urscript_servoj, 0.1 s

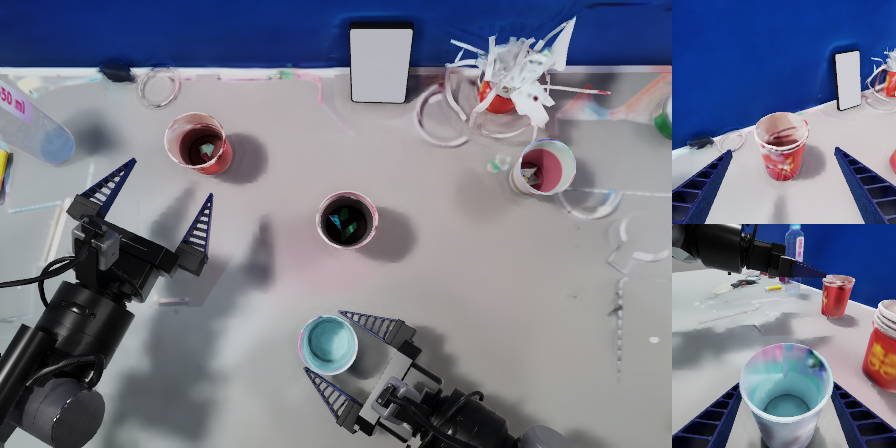R joints 4 -39 52 -101 10 -14 -70, 233 22 60, 52 83 -21, 85 -53 -1, 82. L joints 3 48 -29 -101 63 -12 116, 430 214 116, 89 -41 -21, -41 -91 0, 103. Camera 299 5 857, 11 1 -99, 0 -100 -1
servoj([0.0713, -0.6722, 0.9064, -1.7683, 0.1698, -0.2361, -1.2197]) # right
rq_move(53) # right
servoj([0.0567, 0.8462, -0.4988, -1.7650, 1.1072, -0.2015, 2.0219]) # left
rq_move(0) # left

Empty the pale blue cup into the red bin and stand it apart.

servoj([0.0780, -0.6830, 0.9031, -1.7757, 0.1686, -0.2413, -1.2196]) # right
rq_move(0) # right
